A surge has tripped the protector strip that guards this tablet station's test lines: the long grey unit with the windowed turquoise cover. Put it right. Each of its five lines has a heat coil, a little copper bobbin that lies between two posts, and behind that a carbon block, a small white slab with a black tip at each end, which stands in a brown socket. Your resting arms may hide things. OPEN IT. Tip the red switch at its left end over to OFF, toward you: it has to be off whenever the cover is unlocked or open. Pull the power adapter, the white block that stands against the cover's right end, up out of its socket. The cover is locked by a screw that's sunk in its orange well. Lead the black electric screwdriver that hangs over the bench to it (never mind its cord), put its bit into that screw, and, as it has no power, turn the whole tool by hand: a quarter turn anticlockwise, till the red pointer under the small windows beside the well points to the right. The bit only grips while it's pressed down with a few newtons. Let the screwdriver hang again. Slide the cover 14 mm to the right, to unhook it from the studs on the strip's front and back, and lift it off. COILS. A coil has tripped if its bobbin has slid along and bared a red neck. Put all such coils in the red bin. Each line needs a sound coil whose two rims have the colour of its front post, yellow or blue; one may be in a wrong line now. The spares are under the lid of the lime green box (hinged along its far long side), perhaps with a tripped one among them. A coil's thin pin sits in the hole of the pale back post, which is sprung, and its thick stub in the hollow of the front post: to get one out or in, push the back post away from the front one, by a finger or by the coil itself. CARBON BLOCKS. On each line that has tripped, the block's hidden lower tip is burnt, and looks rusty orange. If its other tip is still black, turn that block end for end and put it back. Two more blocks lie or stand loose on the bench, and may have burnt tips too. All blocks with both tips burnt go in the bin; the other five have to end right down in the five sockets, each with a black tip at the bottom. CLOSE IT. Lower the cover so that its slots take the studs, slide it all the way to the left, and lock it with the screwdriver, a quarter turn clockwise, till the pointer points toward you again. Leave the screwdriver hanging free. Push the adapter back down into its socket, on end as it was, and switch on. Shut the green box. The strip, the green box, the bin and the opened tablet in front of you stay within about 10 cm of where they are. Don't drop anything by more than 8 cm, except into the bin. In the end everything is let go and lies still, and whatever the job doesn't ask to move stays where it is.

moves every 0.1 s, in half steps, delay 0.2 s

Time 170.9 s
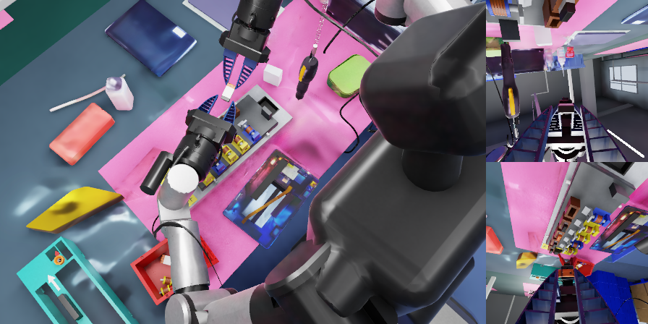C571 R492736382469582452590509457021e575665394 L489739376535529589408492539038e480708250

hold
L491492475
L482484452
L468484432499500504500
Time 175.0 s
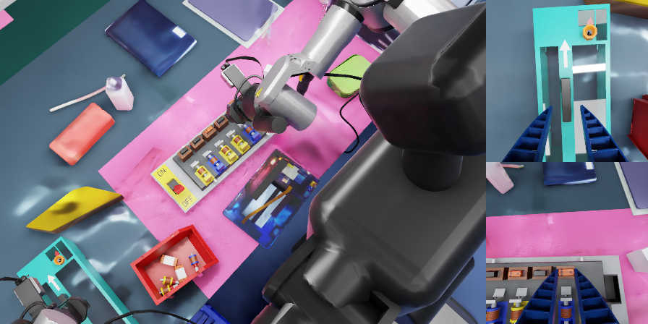C571 R493759381462581544574499567021e563666388 L398758253476594524574501567038e471672211

R501510499
R501512499
R500512497
R500512494
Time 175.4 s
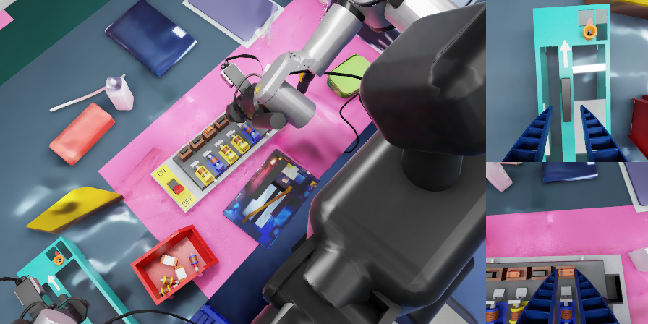C571 R493760382462582542574501567021e563667388 L398758253476594524574501567038e471672211

R501514496
R503514497
R501512499
R501512499
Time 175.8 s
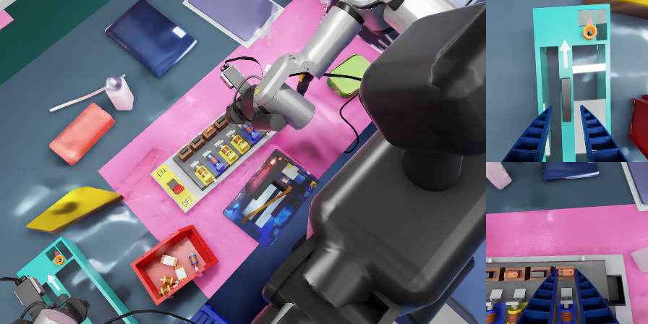C571 R493762382462582542574501567021e563668388 L398758253476594524574501567038e471672211

R503512497
R503512497
R500510497
R500512497
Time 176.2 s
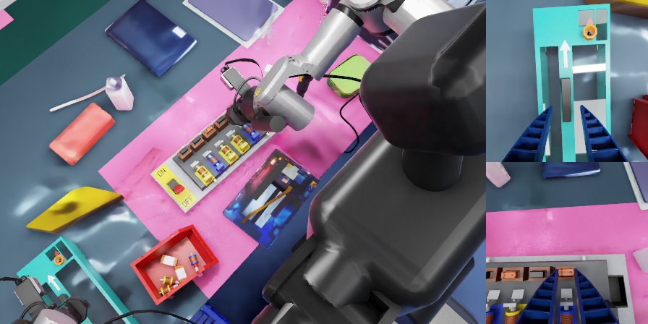C571 R493764382461582542574501567021e563669387 L398758253476594524574501567038e471672211

R501512499
R501512499
R501512499
R500500500
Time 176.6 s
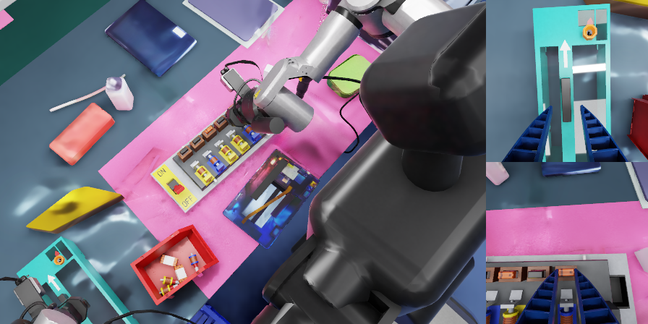C571 R493765381462582542574500567021e563670387 L398758253476594524574501567038e471672211

R500500500
hold
hold
hold
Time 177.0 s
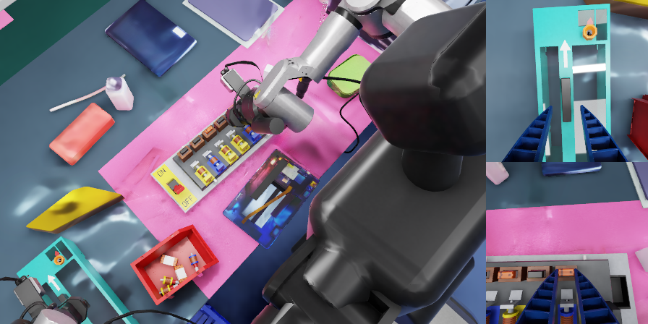C571 R493766381462582542574500567021e563670387 L398758253476594524574501567038e471672211

hold
R501500499
R501504499
R501510499
R501512499
R500500500
R500500500
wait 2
R500490500
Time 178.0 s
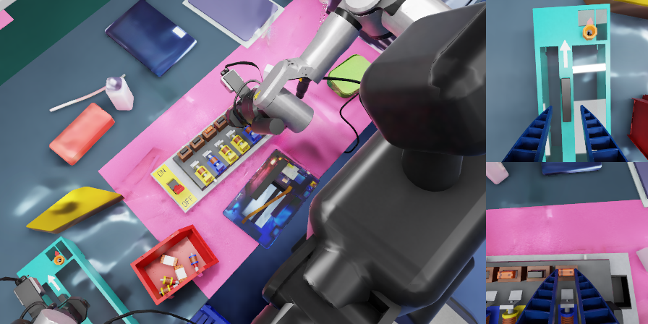C571 R493766381462582542574501567021e563670387 L398758253476594524574501567038e471672211

R500478500
R499470499
R499468499
R499468499
R499470499
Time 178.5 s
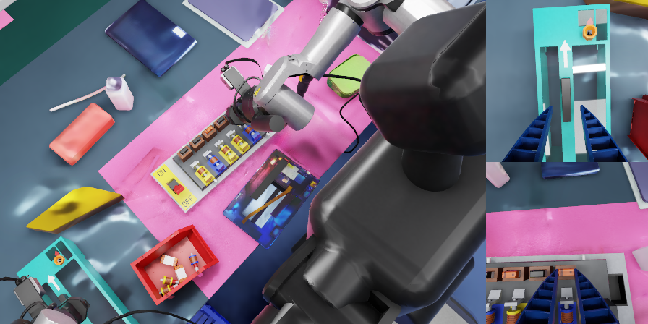C571 R493763381462583542575501566021e563668388 L398758253476594524574501567038e471672211

R497480500
R497492500
hold
hold
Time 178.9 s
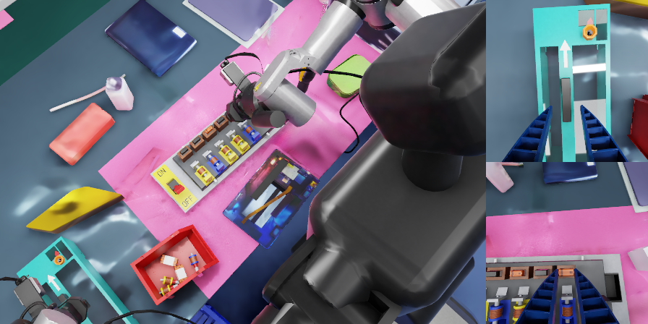C571 R493758381462583542575501567021e563665389 L398758253476594524574501567038e471672211

R500502497
R501506496500498497490
R503510494498498496490
R501508496
R501508496
R501510496
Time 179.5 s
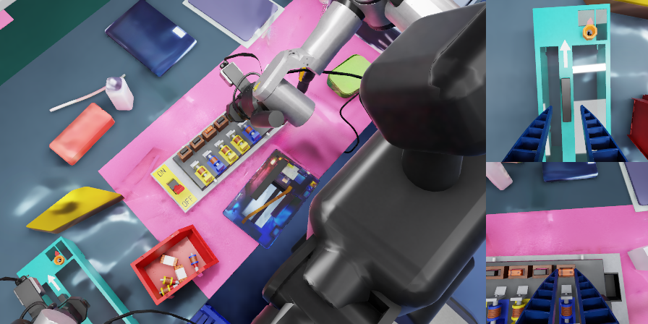C571 R493759381463583541574500567021e563665388 L398758253476594524574501567038e471672211

R500512497
R500512497
R500512497
R500514497
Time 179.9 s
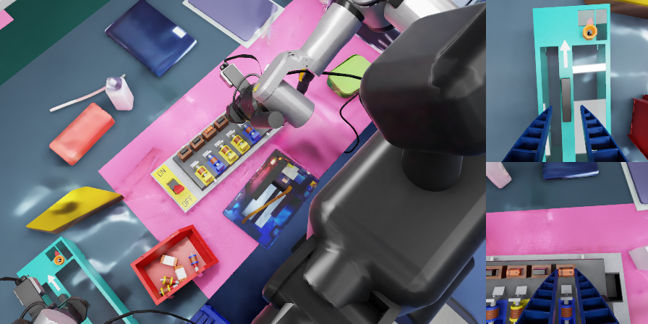C571 R493761381463583541574500567021e563666388 L398758253476594524574501567038e471672211

R501514496
R501512496
R501512496
R501512496
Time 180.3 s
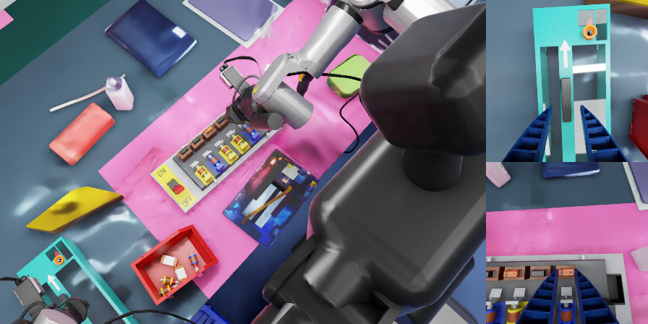C571 R493762381463583541574500567021e563667388 L398758253476594524574501567038e471672211

R501514496
R501512496
R501512496
R501512496
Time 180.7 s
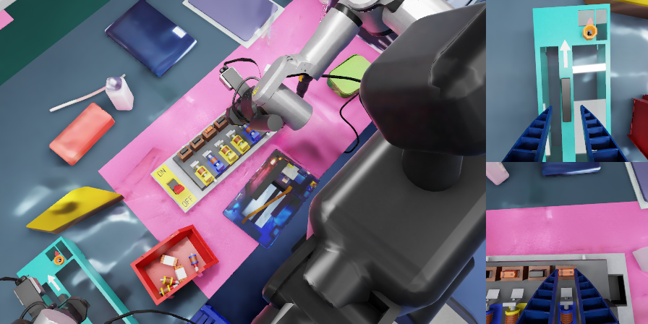C571 R493764381463583541574500567021e562669387 L398758253476594524574501567038e471672211

R501514496
R501510496
R501510496
R501514496
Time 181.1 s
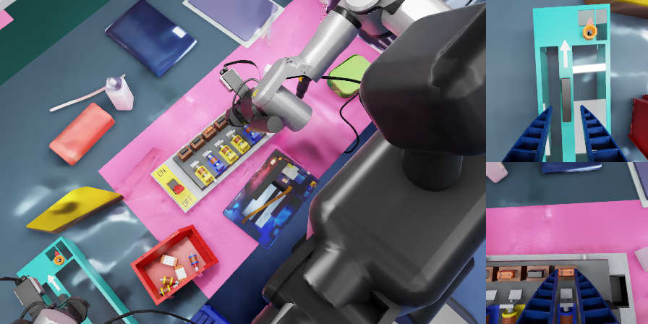C571 R493766381463583541574500567021e562670387 L398758253476594524574501567038e471672211

R501516496
R500500500
R500500500
hold
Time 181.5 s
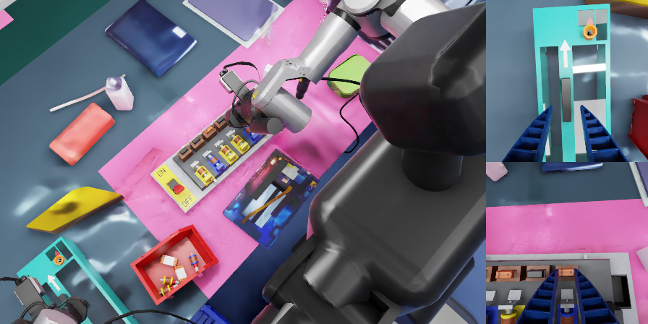C571 R493767381463583541574500567021e562670386 L398758253476594524574501567038e471672211

hold
hold
R500500500500500500514
R500500500500500500509
R500500500500500500507
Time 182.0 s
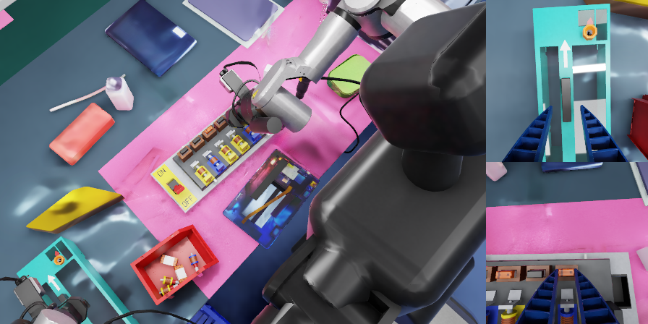C571 R493767381463583541574500567022e562670386 L398758253476594524574501567038e471672211

hold
hold
hold
R503474494
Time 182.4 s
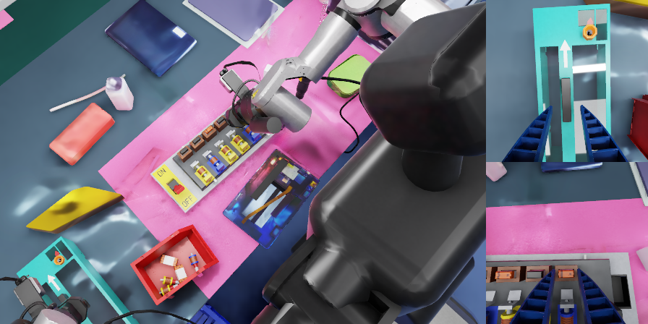C571 R493767381463583541574500567030e562670386 L398758253476594524574501567038e471672211

R507448490
R510436493497522503540
R515442492490546505540
R517452488486560506536
R515456487486568506516
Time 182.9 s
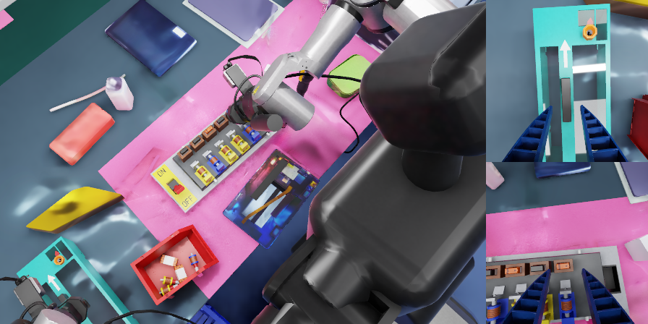C571 R496758380468584543582501558053e562666387 L398758253476594524574501567038e471672211

R517446485485570508506 L493522504
R517432485486570509500 L488542510
R522408485478564509500 L489548514
R525390482471556511500 L489542514
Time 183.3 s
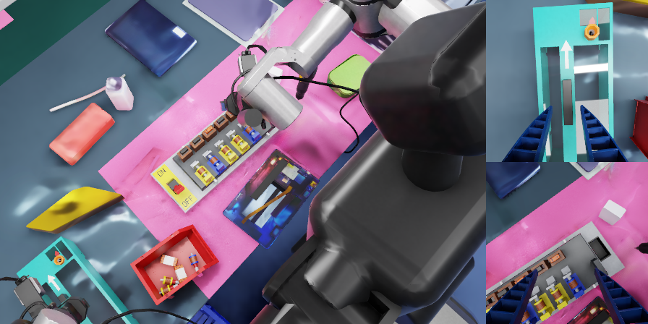C571 R501749377488588545599508511079e560664386 L397761253476594524574502567038e470674212

R531380496464546515500e558416549 L495522509
R537380499458538518500e586410557 L499506504
R547384520458538524500 L499498501500500500462
R556394520451538528500 L499498501500500500462
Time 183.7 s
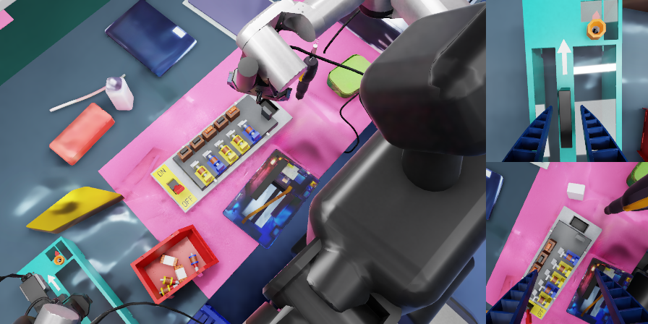C571 R509728373496597524595511471079e568655392 L395768255477594525574501567038e469679217

R574426532450542530500 L499500499500500500476
R582448542451546531500 L500500497500498500488
R595490554453550530500 L501500499500498500488
R598518565458552529500 L501500499500500500487
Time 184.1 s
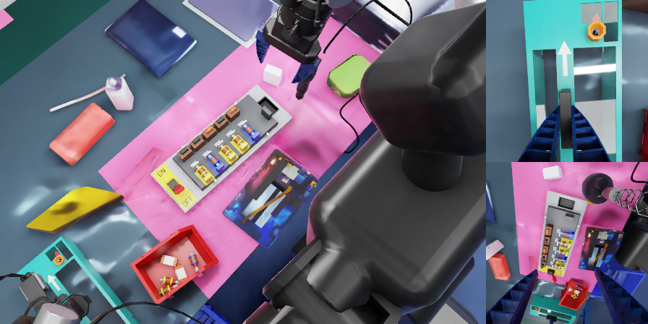C571 R518710375481598496583513445079e594646401 L395768255476594525574501567014e469679217

R602556569464550524500
R598576568469548521500
R585576558476542513500
R572566549482534508500
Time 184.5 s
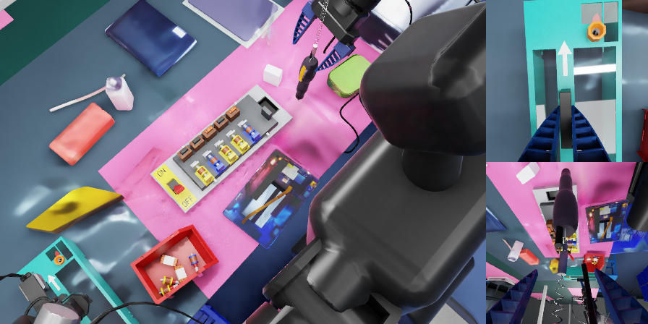C571 R536712387450583475554507416079e633635390 L395768255476594525574501567014e469679217

R539536523490516505500
R519518509497506497500
hold
hold
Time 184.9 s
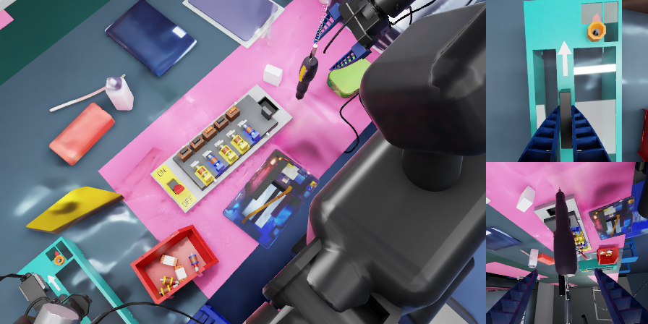C571 R547722394441577476538500408079e638629385 L395768255476594525574501567014e469679217

hold
hold
L500472500
L500444500
L500418511501504501490
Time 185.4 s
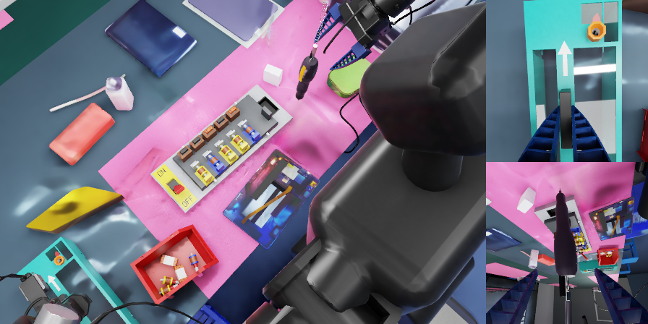C571 R547722394441577476538500407079e638629385 L396767255477594524574501567014e469678216

L509410520500508500490
L532426547500518497490
L550446572498526496490
L565462586500530494490
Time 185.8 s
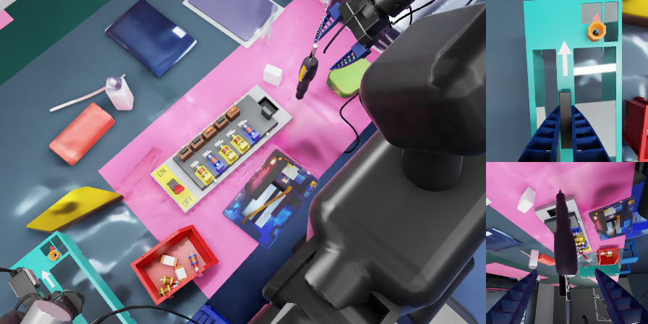C571 R547722394441577476538500407079e638629385 L398752258478594525577500564014e469670212

L563466587500532497490
L565470589500534497490
L566474590500534497490
L565476592501534499490
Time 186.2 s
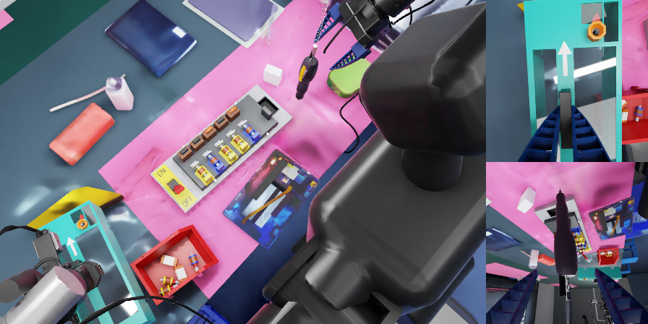C571 R547722394441577476538500407079e638629385 L409746272487595527587498550014e468666212

L568478594503534500490
L569482593503534500490
L569484593503536500490
L569486593501536501490
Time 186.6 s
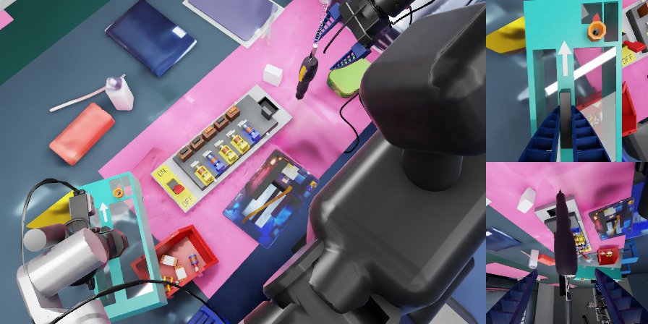C571 R547722394441577476538500407079e638629385 L425741291496596529597496525014e464667218

L569486596501536501490
L571488594504536501490
L571490594504536501490
L570494591501536501490
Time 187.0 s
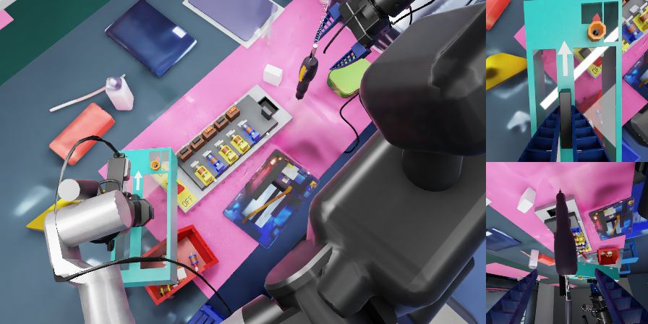C571 R547722394441577476538500407079e638629385 L437740306503596529600496504014e461672227

L571494594503536503490
L571494594503536503490
L572496593503536503490
L570496591504536501490
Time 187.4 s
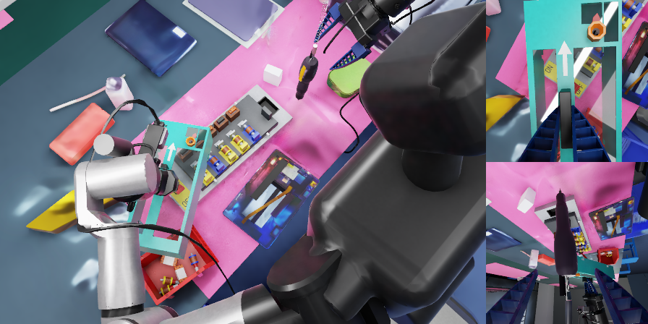C571 R547722394441577476538500407079e638629385 L453739326510595529597497476014e459678243

L572496590504536501490
L572498590504536501490
L573498591504536501490
L569498590504536501490
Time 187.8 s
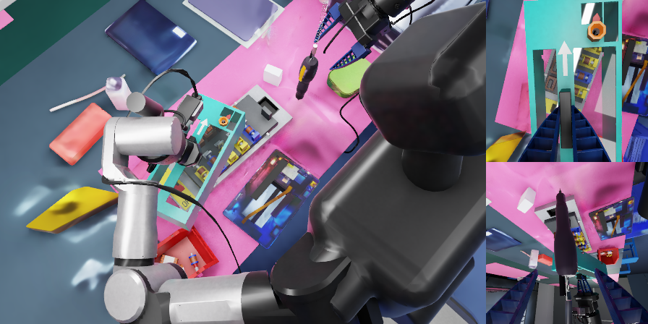C571 R547722394441577476538500407079e638629385 L468740344516595527588499452014e460682261

L572496590504536501490
L562496578503530500490
L553496566503524500490
L527496539503512500490
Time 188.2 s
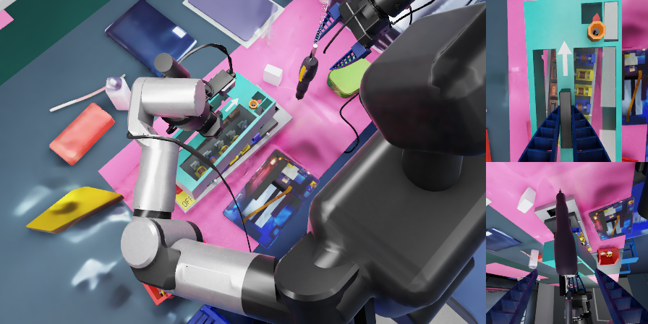C571 R547722394441577476538500407079e638629385 L482741361523594524573500431014e465682279

L510494515
L499496504
L500496503
L502496504
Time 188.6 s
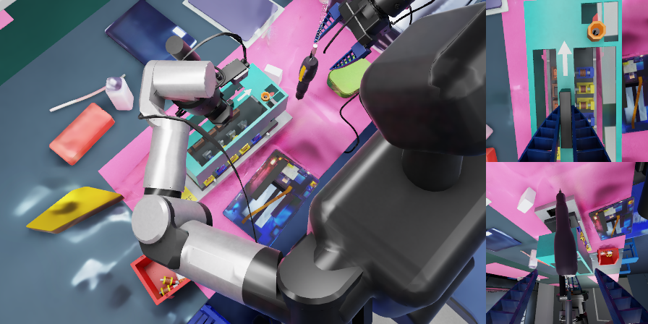C571 R547722394441577476538500407079e638629385 L487741367525594523567500426014e468681287

L502496504
L500496503
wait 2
L501504501
L501512501
L500520500
L500524497
L500522497
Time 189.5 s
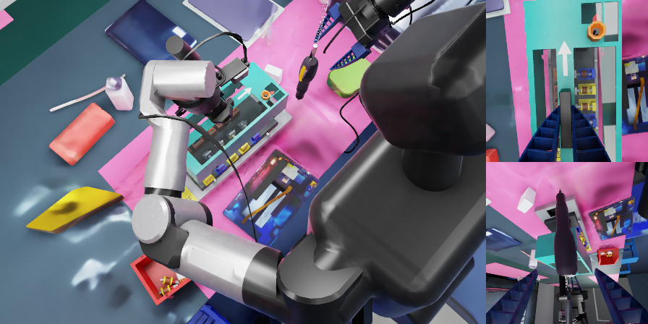C571 R547722394441577476538500407079e638629385 L487741368525594524567501426014e468681287

L500522497
L500522497
L501522496
L501522496
